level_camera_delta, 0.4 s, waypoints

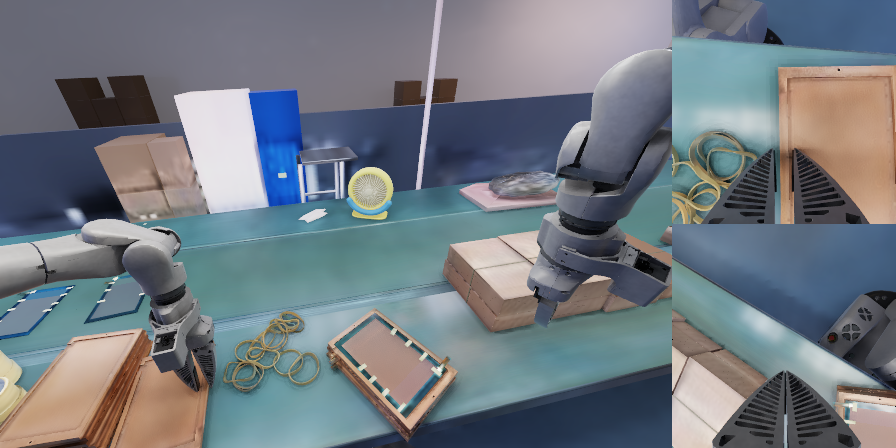R 369 427 350, 18 97 14, -74 22 -64, 0. L -325 599 351, 3 99 -11, -96 0 -27, 22. Base. Camera 632, -2 50 87, 100 4 0

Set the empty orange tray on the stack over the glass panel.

R500500500500500500500 L500501502500500500501 B500500500
